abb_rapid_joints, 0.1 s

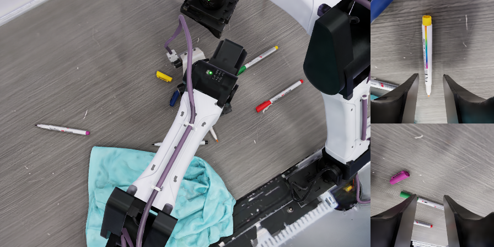R joints 7 127 110 -69 -2 -24, 414 -260 83, 7 4 -100, 52 -86 0, 38. L joints -59 148 136 -71 -8 -53, 258 -130 28, 18 -3 -98, -10 -100 1, 34. Camera 146 0 759, 16 -10 -98, -53 -85 0
T_ROB_R: MoveAbsJ [6.9,126.6,110.4,-69.5,-1.5,-23.7], vmax, fine, tool0;
T_ROB_R: g_MoveTo 37.7;
T_ROB_L: MoveAbsJ [-59.0,148.3,136.3,-71.0,-8.1,-52.7], vmax, fine, tool0;
T_ROB_L: g_MoveTo 34.1;

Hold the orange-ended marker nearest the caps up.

T_ROB_R: g_MoveTo 37.8;
T_ROB_L: MoveAbsJ [-58.8,150.4,136.4,-71.1,-7.6,-52.1], vmax, fine, tool0;
T_ROB_L: g_MoveTo 34.6;
